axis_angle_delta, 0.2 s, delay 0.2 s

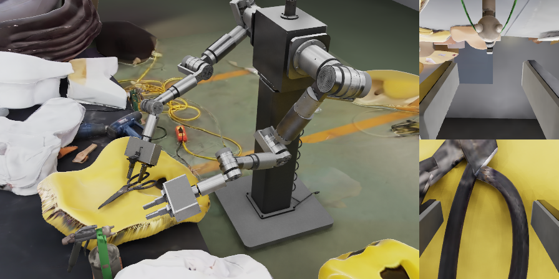R 690 84 473, 47 43 -77, 52 -84 -15, 56. L 706 447 619, 96 -4 -26, 4 100 -1, 39. Camera 872 1474 1597, -28 -78 -56, -94 34 0

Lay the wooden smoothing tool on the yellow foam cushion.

right position: 0.1 0.0 0.1; gripper: 6.2
left position: 0.1 -0.1 -0.2; rotation: -0.98 -0.21 -0.01 0.4; gripper: 3.8
